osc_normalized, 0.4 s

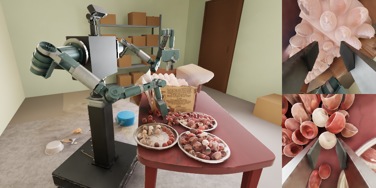R 490 47 34, 23 13 -97, 49 -87 0, 29. L 450 374 327, 0 0 -100, -58 -82 0, 40. Camera 672 -925 578, -32 88 -34, 94 34 0

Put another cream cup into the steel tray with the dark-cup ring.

[-0.046, -0.199, 0.362, -0.013, 0.040, -0.067, 0.36, 0.000, 0.000, 0.000, 0.000, 0.000, 0.000, 0.00]
